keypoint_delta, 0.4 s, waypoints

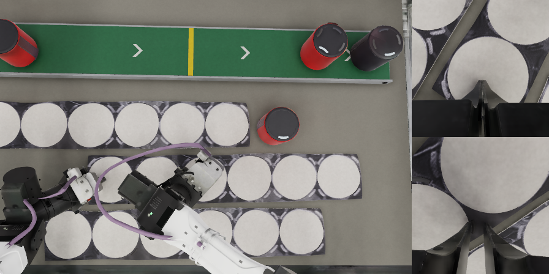R -34 860 -54, 24 94 24, 74 -1 -68, 18. L -220 857 -19, 71 56 42, 51 0 -86, 0. Camera 878, 3 99 10, 100 -3 0

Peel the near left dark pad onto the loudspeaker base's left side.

R500502500502500498495501504 L500505499497505498497506498
